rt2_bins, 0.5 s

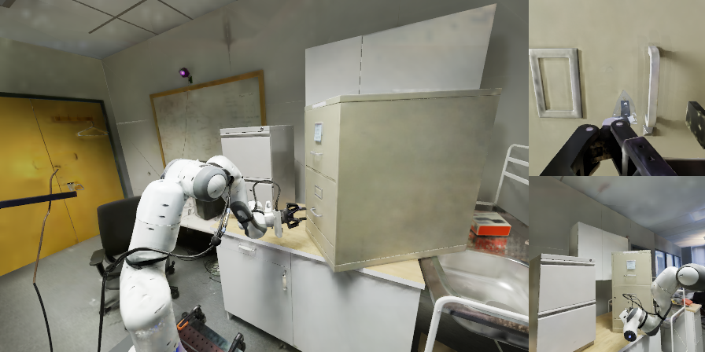R 712 -204 221, 65 -76 3, 2 -2 -100, 49. Camera -180 -542 670, 81 54 -24, 54 -84 -6

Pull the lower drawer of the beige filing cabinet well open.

0 139 114 128 129 127 128 120
